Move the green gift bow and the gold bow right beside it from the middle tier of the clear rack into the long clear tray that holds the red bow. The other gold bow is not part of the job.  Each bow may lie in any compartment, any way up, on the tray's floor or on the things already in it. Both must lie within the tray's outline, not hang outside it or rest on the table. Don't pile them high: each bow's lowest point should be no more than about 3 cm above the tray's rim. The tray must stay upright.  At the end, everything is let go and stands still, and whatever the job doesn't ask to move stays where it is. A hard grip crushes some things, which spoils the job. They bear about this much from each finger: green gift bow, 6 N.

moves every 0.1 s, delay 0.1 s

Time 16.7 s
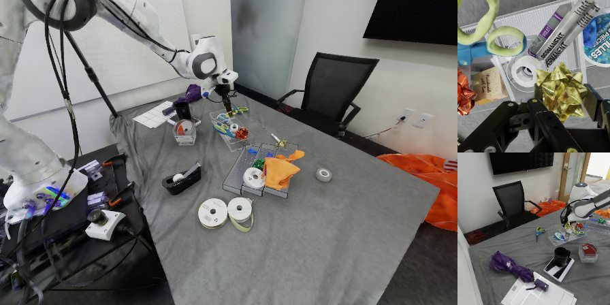C542 R497611451520598503487500599047e400495383

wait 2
R499507500
R500514501
R500520502
R501522502
R502518503
R503515503
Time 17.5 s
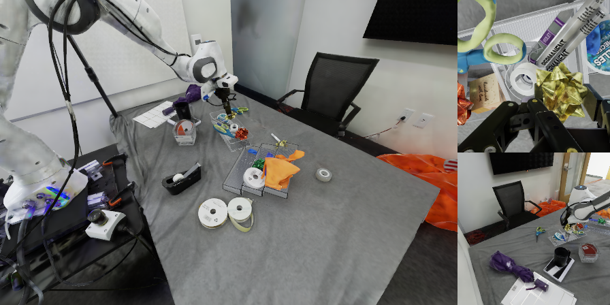C542 R496617450519598503487500599047e401497384

R504512503
R504510503
R504508502
R504508502
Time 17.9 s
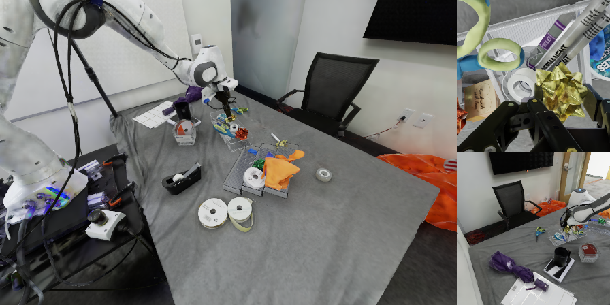C542 R497620451519598503487500599047e402499384

R504509502
R503509501
R503507501
R503505501
